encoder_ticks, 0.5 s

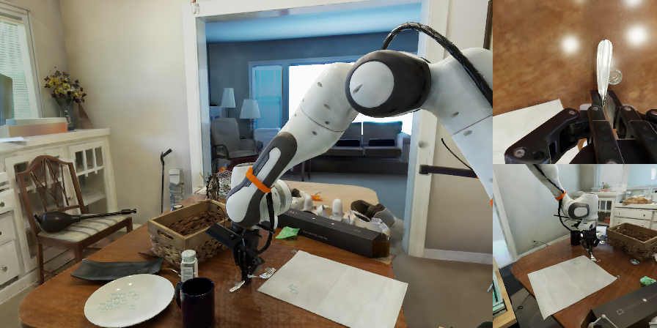R joints -15 34 -3 -110 3 146 95, 595 -187 20, 0 0 -100, 91 -42 0, 8. Camera 217 545 533, 45 -87 -20, -89 -46 -1
1881,2436,2015,792,2077,3709,3133,8

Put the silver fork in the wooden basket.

1880,2428,2015,784,2077,3707,3133,0
